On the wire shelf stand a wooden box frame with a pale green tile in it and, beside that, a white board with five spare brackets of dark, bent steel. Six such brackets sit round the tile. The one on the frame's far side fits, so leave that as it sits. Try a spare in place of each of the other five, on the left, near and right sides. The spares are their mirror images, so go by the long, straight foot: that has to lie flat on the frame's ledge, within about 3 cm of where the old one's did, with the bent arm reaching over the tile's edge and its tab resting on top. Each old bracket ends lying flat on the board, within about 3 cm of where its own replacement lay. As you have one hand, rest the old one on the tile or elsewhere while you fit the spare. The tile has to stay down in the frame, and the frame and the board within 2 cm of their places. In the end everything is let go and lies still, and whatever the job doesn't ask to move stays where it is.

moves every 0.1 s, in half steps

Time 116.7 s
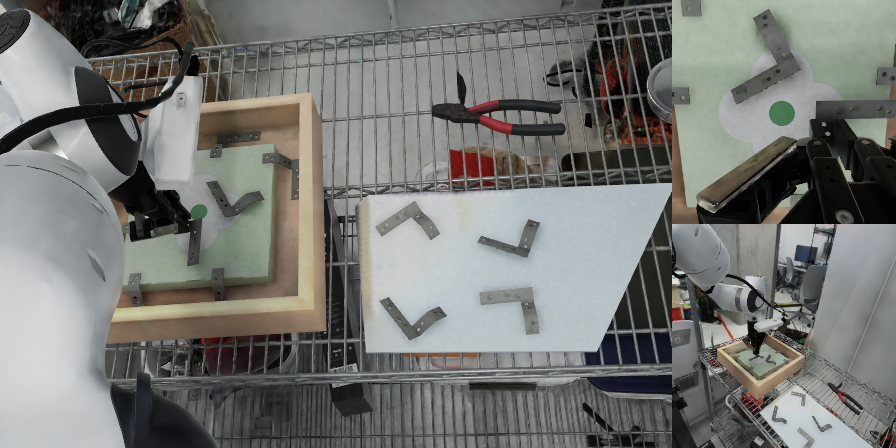C562 R419698354514599498502497400015e449582254

R489510518507506481490
R493518517507506483490
R496520517505506485490
R499516517506504486490
R502514517506504489490
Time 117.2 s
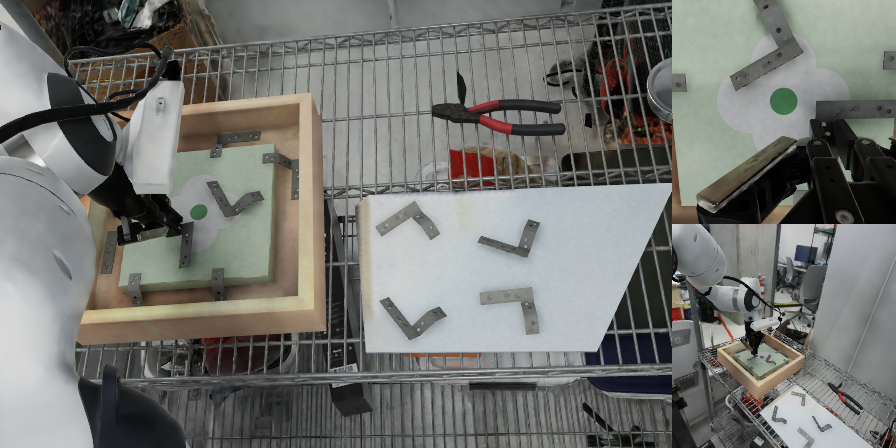C562 R416701355519598498502497400015e444584255

R506514516506504489490
R508516515508504491490
R509514513508504491490
R506510513508504491490
R505506514508504491490
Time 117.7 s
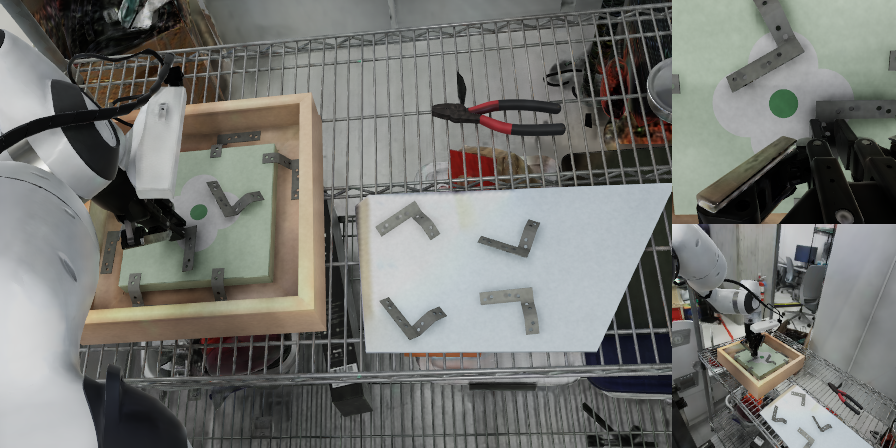C562 R416704355519598497502497400015e444586256

R503502516508504491490
R503500516507504493490
R505500514507504493490
R506500513506504492490
R505500512507504493490
